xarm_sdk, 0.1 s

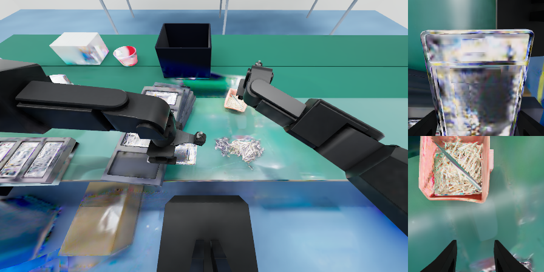R 636 -166 166, 39 -12 -91, -30 -95 -1, 34. L 374 122 200, -1 -2 -100, -100 7 1, 73. Base. Camera 217 23 573, 49 0 -87, 0 -100 0
right.set_servo_cartesian([635.8, -165.9, 166.4, -179.5, -24.2, -17.6])
right.set_gripper_position(286)
left.set_servo_cartesian([374.1, 121.6, 200.5, 179.4, -1.1, -94.1])
left.set_gripper_position(620)
base.move(0.0, 0.0, 0.0)

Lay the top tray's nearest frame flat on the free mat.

right.set_servo_cartesian([635.9, -165.7, 166.5, -179.6, -24.3, -17.6])
right.set_gripper_position(291)
left.set_servo_cartesian([384.1, 93.6, 201.7, 180.6, -0.8, -95.5])
left.set_gripper_position(534)
